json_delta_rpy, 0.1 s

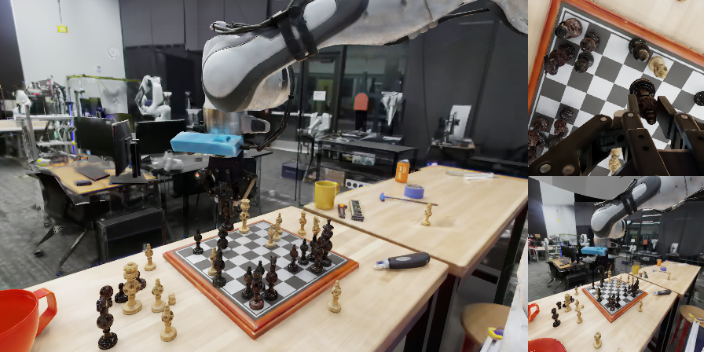R 524 129 191, -1 -3 -100, 92 39 -2, 20. Camera 38 477 419, 71 -66 -25, -67 -74 4

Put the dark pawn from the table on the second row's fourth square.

{"arm": {"position": {"x": -7.0, "y": -11.5, "z": -4.6}, "rotation": {"roll": 0.1, "pitch": -0.3, "yaw": 0.0}, "grip": 0.00}}
